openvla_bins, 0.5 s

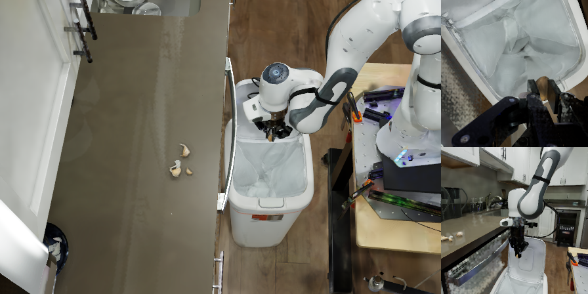R 163 -36 1729, 5 46 88, 88 41 -26, 17. Camera 1403, 1 -45 -89

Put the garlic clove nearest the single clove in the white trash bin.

136 150 163 127 130 128 0
